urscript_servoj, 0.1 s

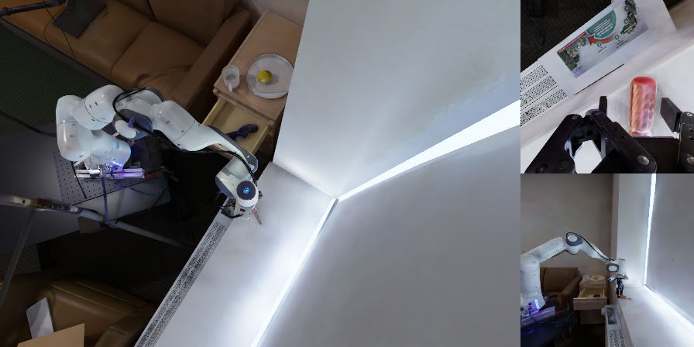R joints -7 56 -39 -88 41 128 22, 537 -434 64, -1 1 -100, 99 11 -1, 65. Camera 535 -617 1452, 7 21 -98, 95 -32 0
servoj([-0.1250, 0.9770, -0.6887, -1.5398, 0.7140, 2.2410, 0.3801])
rq_move(68)

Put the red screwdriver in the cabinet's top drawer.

servoj([-0.1602, 1.0160, -0.6717, -1.4774, 0.7172, 2.2364, 0.3591])
